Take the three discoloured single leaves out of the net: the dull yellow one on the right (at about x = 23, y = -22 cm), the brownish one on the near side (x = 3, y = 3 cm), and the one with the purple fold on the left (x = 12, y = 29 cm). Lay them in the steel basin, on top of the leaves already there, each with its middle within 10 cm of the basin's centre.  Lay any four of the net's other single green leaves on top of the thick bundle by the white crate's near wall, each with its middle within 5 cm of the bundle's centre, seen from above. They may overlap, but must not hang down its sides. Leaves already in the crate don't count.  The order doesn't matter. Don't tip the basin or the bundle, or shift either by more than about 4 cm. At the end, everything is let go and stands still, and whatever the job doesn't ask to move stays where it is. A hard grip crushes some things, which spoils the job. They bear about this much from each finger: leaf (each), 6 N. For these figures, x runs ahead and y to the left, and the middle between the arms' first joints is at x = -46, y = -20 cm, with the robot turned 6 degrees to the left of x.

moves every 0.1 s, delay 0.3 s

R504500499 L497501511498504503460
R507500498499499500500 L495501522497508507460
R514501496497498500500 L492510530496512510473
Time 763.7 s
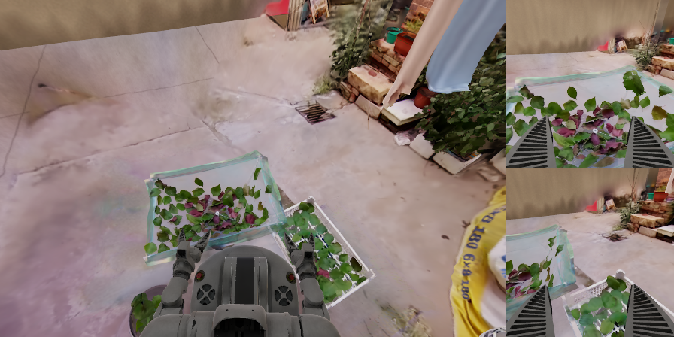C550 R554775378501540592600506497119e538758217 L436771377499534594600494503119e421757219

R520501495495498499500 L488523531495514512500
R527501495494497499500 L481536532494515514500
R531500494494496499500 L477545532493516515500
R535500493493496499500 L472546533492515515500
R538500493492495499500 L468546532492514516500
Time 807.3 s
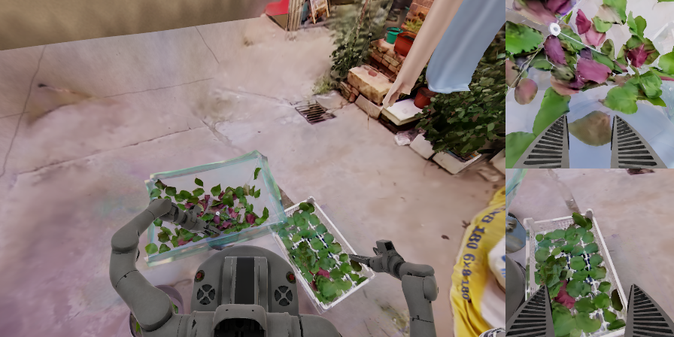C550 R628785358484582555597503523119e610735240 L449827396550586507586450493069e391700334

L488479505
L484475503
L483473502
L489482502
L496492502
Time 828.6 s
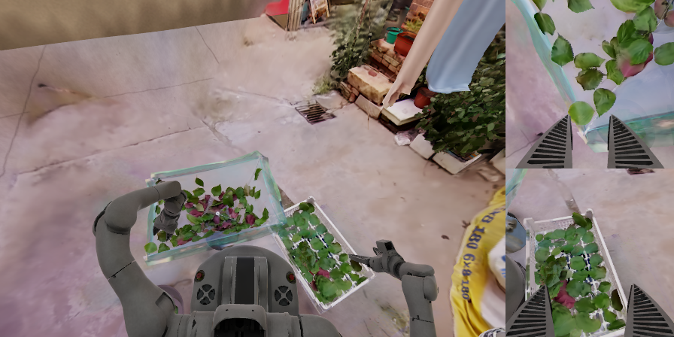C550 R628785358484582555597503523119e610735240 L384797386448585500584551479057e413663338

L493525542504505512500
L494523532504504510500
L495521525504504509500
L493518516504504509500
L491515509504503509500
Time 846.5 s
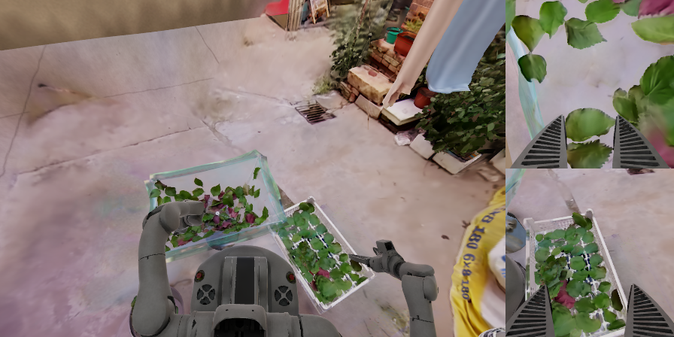C550 R628785358484582555597503523119e610735240 L379828401432572514571569487076e430691349

L505496503
L507493505
L513488505
L515485505
L517483507
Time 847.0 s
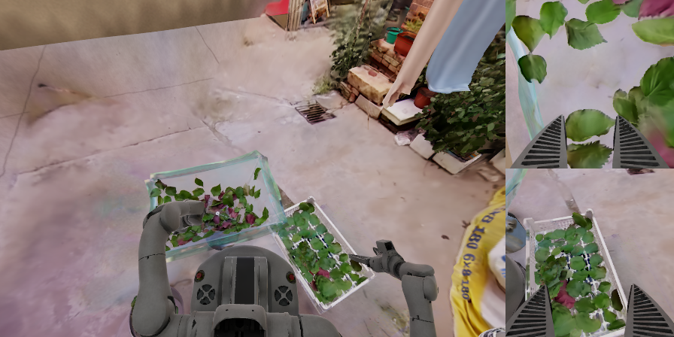C550 R628785358484582555597503523119e610735240 L380826402432572515571569487076e431690349

L517482507
L511488504
L504495501
L501499498
L501500498
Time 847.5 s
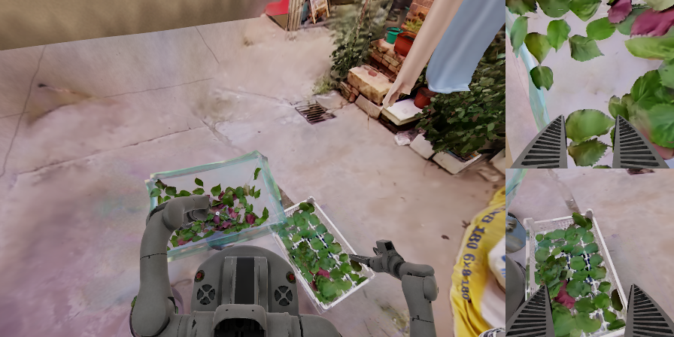C550 R628785358484582555597503523119e610735240 L387819405432572515571569487076e434687349

hold
hold
hold
hold
L508496499496499490500
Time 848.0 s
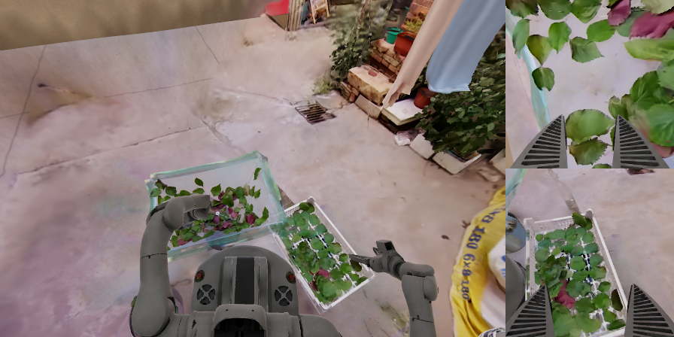C550 R628785358484582555597503523119e610735240 L388819405432572514571569487076e433685349

L515492498493499480500
L520481497493498478500
L528477492493497478500
L540472487493497478500
L547469482493496478500
L552469480494497479500
L552470478495498480500
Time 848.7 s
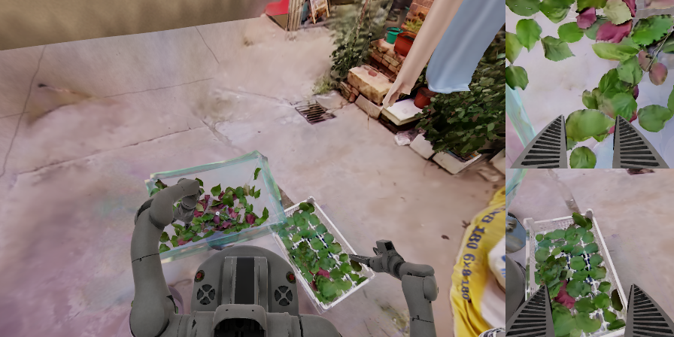C550 R628785358484582555597503523119e610735240 L404812400465594501592535482076e425675346

L555472474496500480500
L556474472496501479500
L557476471496502478500
L555478471497502478500e477486485
L557482470498504477500e475490484
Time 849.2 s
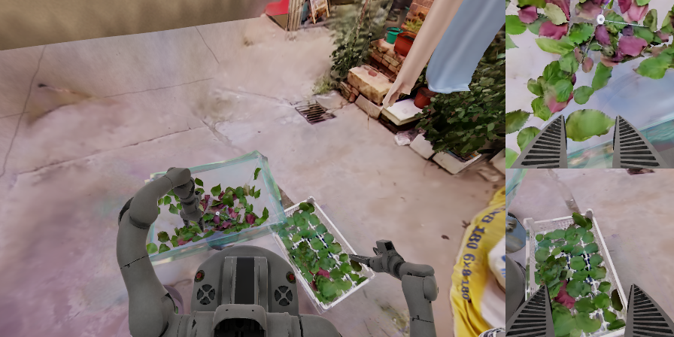C550 R628785358484582555597503523119e610735240 L434797387502600490598496481076e415664341

L559482474501505477500
L561487473501505476500
L560490474502506476500
L562496473503507476500
L563500473503508476500
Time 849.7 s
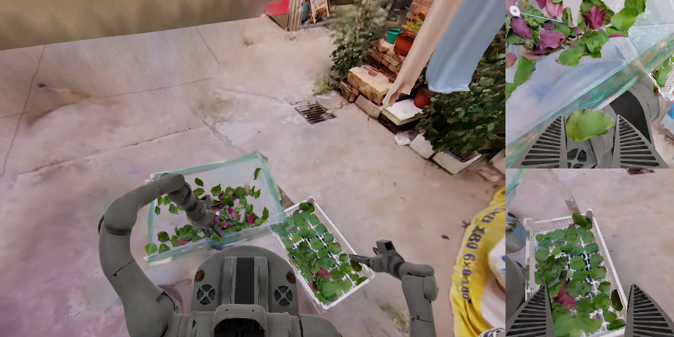C550 R628785358484582555597503523119e610735240 L464787372540590485587457474076e402663334

L564505475505508477500
L565509477506508478500
L566514481508507480500
L566518484509507482500
L567521486510507485500
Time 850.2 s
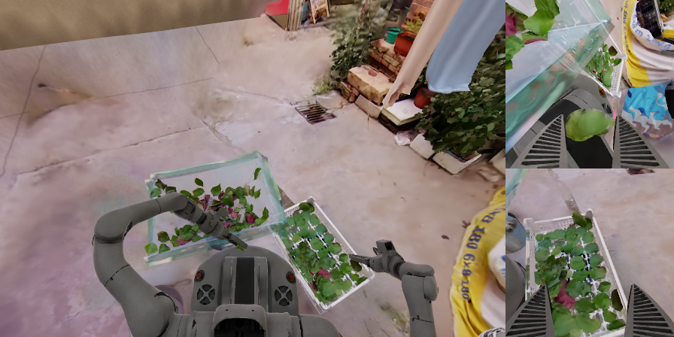C550 R628785358484582555597503523119e610735240 L496786360571568484558430458076e395674334

L567525489511506488500
L565529494512504491500
L563532498512503494500
L562534502513502497500
L562535505513500499500e542539511
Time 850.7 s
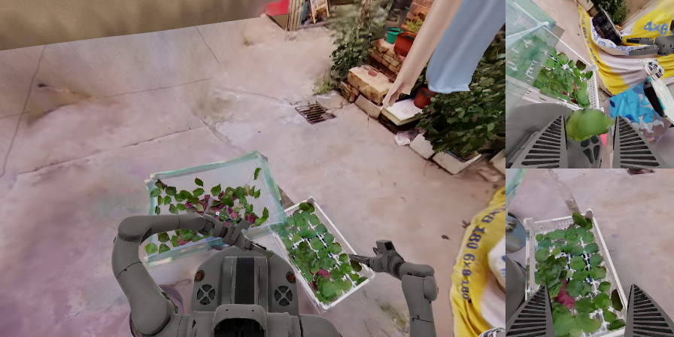C550 R628785358484582555597503523119e610735240 L532798357585552489535430437076e406694342

L560535507513499501500e544537507
L558539508513497503500
L557539511513496505500
L557538513513495507500
L551535513513495508500
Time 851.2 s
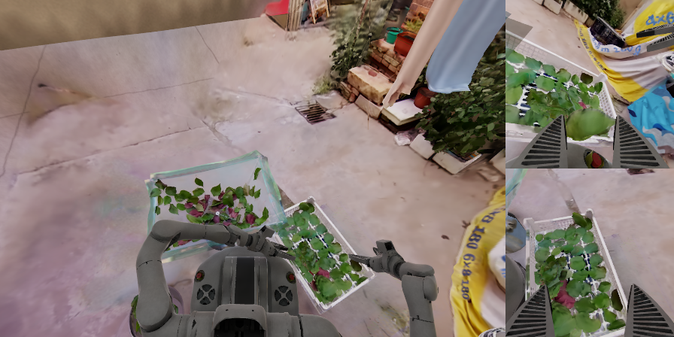C550 R628785358484582555597503523119e610735240 L560817364583556505539449423076e429710346

L546533511512495507500
L536528508510495506500
L529524505508496505500
L521520503506497504500
L515518502505498504500
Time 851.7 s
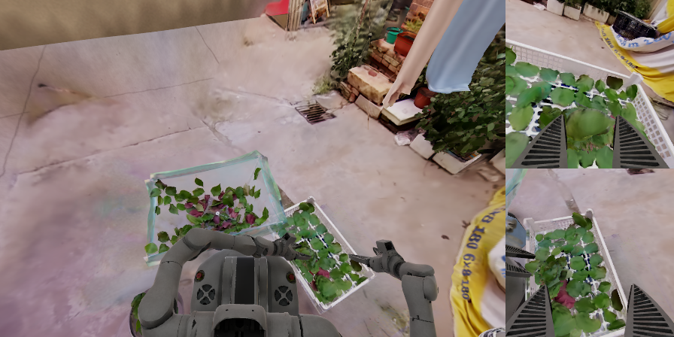C550 R628785358484582555597503523119e610735240 L580833373574563525552470420076e451720343

L509515500505499503500
L506514498504499502500
L504508498
L503502498
hold
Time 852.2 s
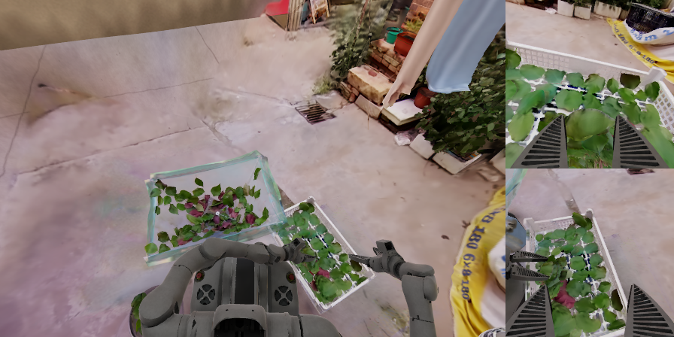C550 R628785358484582555597503523119e610735240 L586842375568565534557481420076e464725337

hold
hold
L501499500501501500512
L500500500500500500512
L500499500500500500508
hold
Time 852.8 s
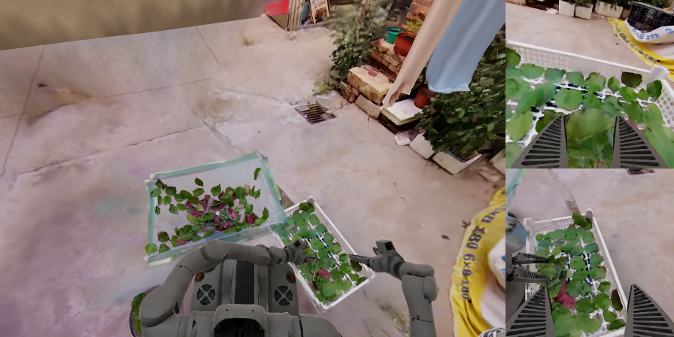C550 R628785358484582555597503523119e610735240 L587843375568565534557482420080e465727336

L499495499
L498490499
L495480500
L492473500e477486516
L489465499e472481518
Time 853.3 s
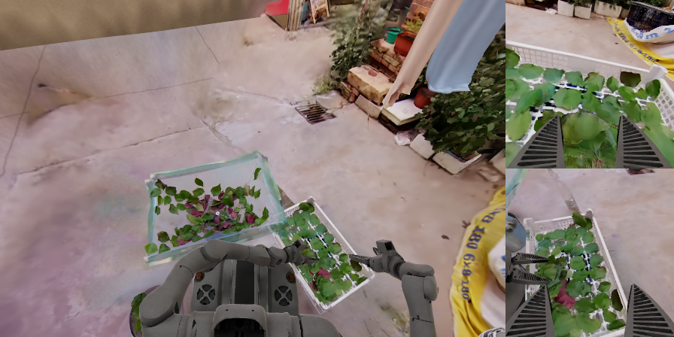C550 R628785358484582555597503523119e610735240 L586841374568565534557482420087e463725337

L485463497
L486459497
L486458498
L488464499
L489470500
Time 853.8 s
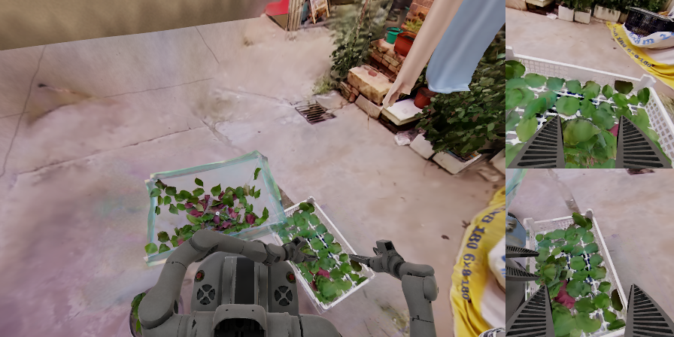C550 R628785358484582555597503523119e610735240 L582824372569564534557481420087e453716344

L492479499
L494485500
L496493500
L497498500
L498501499
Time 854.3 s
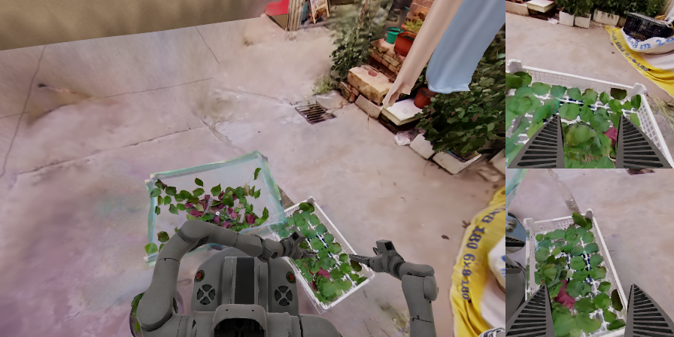C550 R628785358484582555597503523119e610735240 L578810371569564534557482420087e446707348

hold
hold
hold
hold
hold
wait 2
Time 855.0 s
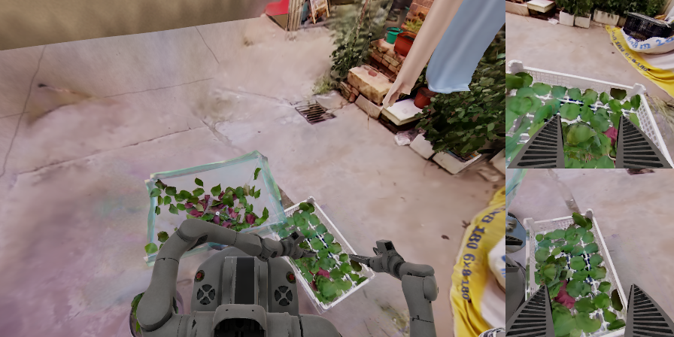C550 R628785358484582555597503523119e610735240 L578809371568565534557482420087e445706348

hold
hold
hold
hold
hold
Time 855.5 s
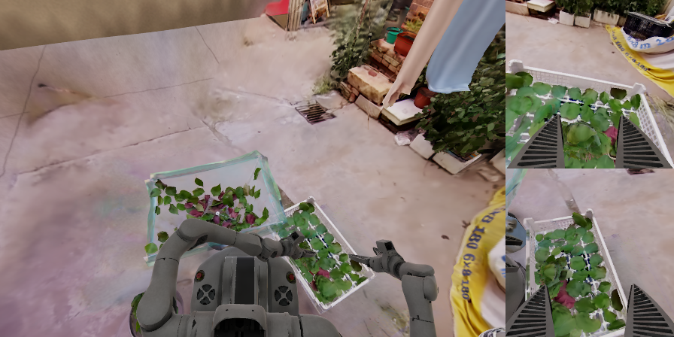C550 R628785358484582555597503523119e610735240 L578810371568565534557482420087e445706348

hold
hold
hold
hold
hold
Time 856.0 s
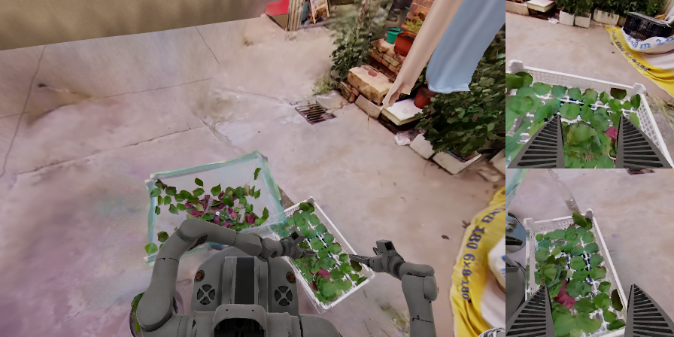C550 R628785358484582555597503523119e610735240 L578809371568565534557482420087e445706348

done
